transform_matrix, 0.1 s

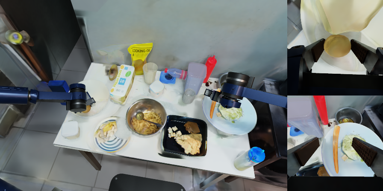R 575 -279 196, 64 -18 -75, -27 -96 1, 74. L 493 415 29, 24 24 -94, 71 -71 0, 58. Camera 17 -1 931, 56 9 -82, 16 -99 0
right matrix: 0.725 -0.266 0.636 0.575 -0.196 -0.964 -0.180 -0.279 0.661 0.006 -0.751 0.196; gripper: 0.074
left matrix: 0.667 0.706 0.237 0.493 0.663 -0.708 0.243 0.415 0.339 -0.005 -0.941 0.029; gripper: 0.058

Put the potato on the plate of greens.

right matrix: 0.724 -0.265 0.636 0.575 -0.194 -0.964 -0.181 -0.279 0.661 0.007 -0.750 0.196; gripper: 0.075
left matrix: 0.667 0.706 0.238 0.493 0.663 -0.708 0.242 0.415 0.340 -0.004 -0.941 0.029; gripper: 0.052
